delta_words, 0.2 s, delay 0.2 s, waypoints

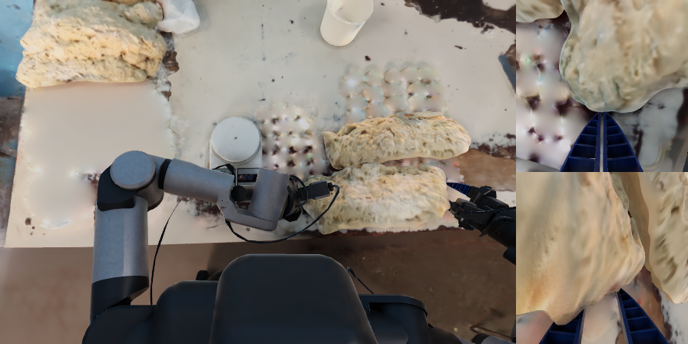R 553 878 145, -32 73 60, 30 -52 80, 35. L 115 884 128, 34 93 15, 28 6 -96, 3. Camera 906, 1 97 22, 100 -1 0

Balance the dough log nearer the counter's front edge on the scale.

R left 6 down 1 near 2 tipaway 0 close 1 L right 3 down 9 near 1 tipaway 0 close 1
